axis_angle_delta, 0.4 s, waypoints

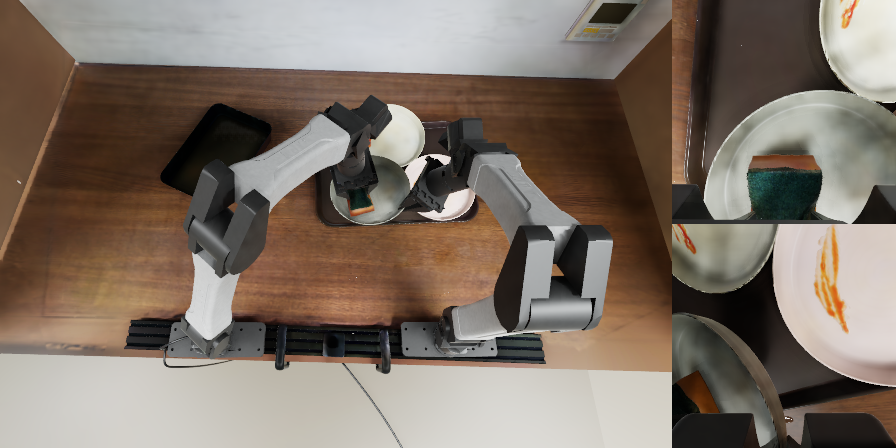R 278 -157 93, 21 39 -90, -45 -78 -44, 5. L 309 -56 94, 18 -11 -98, 21 -97 14, 40. Camera -31 1 808, 35 -1 -94, 0 -100 1

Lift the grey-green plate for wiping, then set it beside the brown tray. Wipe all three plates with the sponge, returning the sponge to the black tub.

right position: 0.0 0.0 0.0; rotation: 0.87 0.06 -0.49 0.2; gripper: 0.0
left position: 0.6 0.4 4.7; rotation: 0.14 -0.59 -0.80 11.8; gripper: 3.6
